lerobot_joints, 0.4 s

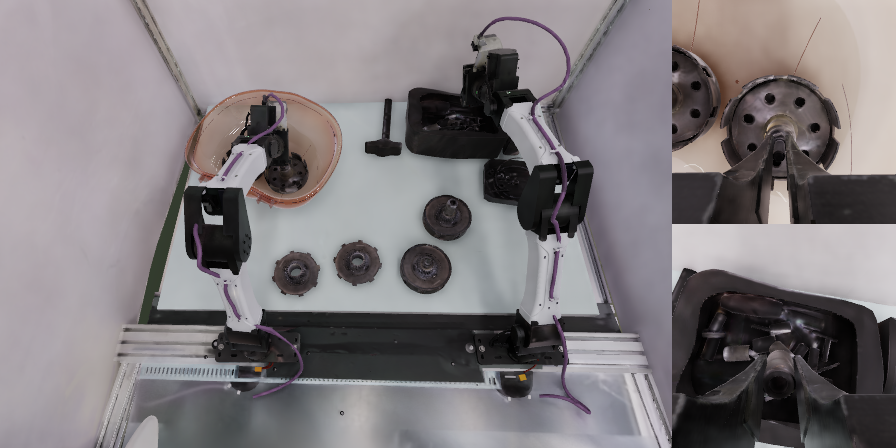R joints 5 132 121 -19 -1 -3, 638 -234 186, 87 12 -48, 15 -99 2, 24. L joints -4 111 83 -21 0 -1, 490 272 112, 66 -5 -75, -5 -100 2, 9. Camera -156 64 950, 46 6 -88, 2 -100 -6
{"right_j1.pos": 5.4, "right_j2.pos": 131.8, "right_j3.pos": 120.9, "right_j4.pos": -18.6, "right_j5.pos": -1.1, "right_j6.pos": -2.6, "right_grip.pos": 27, "left_j1.pos": -4.3, "left_j2.pos": 110.9, "left_j3.pos": 83.2, "left_j4.pos": -21.2, "left_j5.pos": 0.5, "left_j6.pos": -1.3, "left_grip.pos": 11}

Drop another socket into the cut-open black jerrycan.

{"right_j1.pos": 4.2, "right_j2.pos": 140.6, "right_j3.pos": 122.3, "right_j4.pos": -11.1, "right_j5.pos": 0.3, "right_j6.pos": -0.2, "right_grip.pos": 0, "left_j1.pos": -4.3, "left_j2.pos": 112.1, "left_j3.pos": 80.4, "left_j4.pos": -17.4, "left_j5.pos": -0.2, "left_j6.pos": -0.1, "left_grip.pos": 0}
